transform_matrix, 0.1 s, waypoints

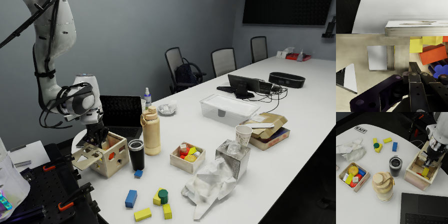R 347 148 123, -1 0 -100, 97 26 -1, 0. Camera 116 -632 675, 57 69 -45, 76 -65 -2
matrix: -0.256 0.967 -0.006 0.347 0.967 0.256 0.002 0.148 0.004 -0.006 -1.000 0.123; gripper: 0.000

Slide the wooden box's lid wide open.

matrix: -0.282 0.959 -0.003 0.341 0.959 0.282 0.000 0.144 0.001 -0.003 -1.000 0.131
